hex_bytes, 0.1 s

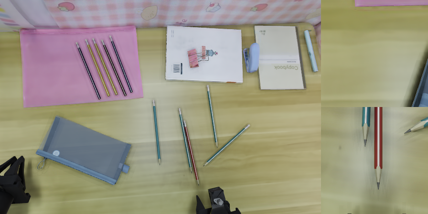R 149 574 -133, -10 87 48, 98 0 20, 31. L -313 555 -37, -4 65 76, 100 0 5, 15. Camera 624, 6 98 18, 100 -6 0

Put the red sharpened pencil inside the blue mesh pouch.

8367EE85280F7F67FEB2E800800800800800800DB7
